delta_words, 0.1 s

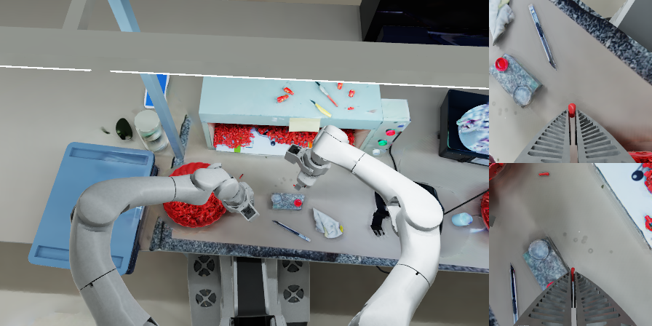R 181 1246 448, -14 99 -3, 57 11 82, 3. L 3 1260 375, 24 97 7, -76 23 -61, 8. Camera 1308, -1 92 40, 100 1 0

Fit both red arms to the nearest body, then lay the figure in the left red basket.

R left 4 down 1 near 12 tipnear 1 cw 1 close 3 L right 2 up 5 ccw 3 tipright 2 close 8
